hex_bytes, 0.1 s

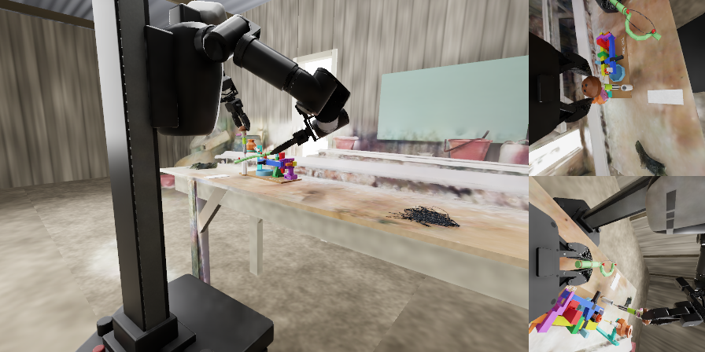R 39 110 1180, -84 50 21, 21 -6 98, 16. L -99 14 1422, 39 88 27, -56 0 83, 54. Camera 258, 0 18 98, 100 0 0

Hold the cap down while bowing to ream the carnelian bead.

800800800800800800FFF8037FE806800800800945
